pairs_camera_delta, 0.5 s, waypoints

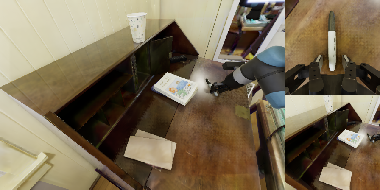R 413 -23 634, -6 35 93, 100 -2 7, 42. Camera 444, -7 -72 -69

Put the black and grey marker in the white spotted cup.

position x=+1 y=+0 z=+0 rotation rx=-0.3 ry=-0.3 rz=+0.3 grip=-40
